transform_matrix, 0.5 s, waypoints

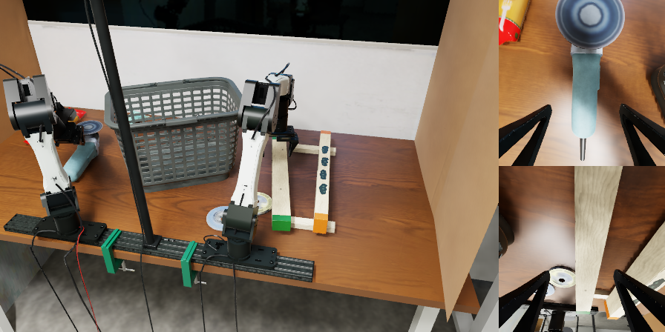R 393 -298 110, -10 -1 -100, 18 -98 -1, 85. L 308 404 121, 49 5 -87, 12 -99 1, 87. Camera -777 -413 853, 81 14 -56, 18 -98 1
right matrix: 0.978 0.185 -0.099 0.393 0.185 -0.983 -0.006 -0.298 -0.098 -0.012 -0.995 0.110; gripper: 0.085
left matrix: 0.864 0.121 0.489 0.308 0.112 -0.993 0.047 0.404 0.491 0.014 -0.871 0.121; gripper: 0.087

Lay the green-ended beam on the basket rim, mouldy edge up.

right matrix: 0.981 0.163 -0.106 0.389 0.162 -0.987 -0.024 -0.306 -0.108 0.006 -0.994 0.107; gripper: 0.086
left matrix: 0.872 0.115 0.476 0.304 0.104 -0.993 0.049 0.405 0.479 0.007 -0.878 0.114
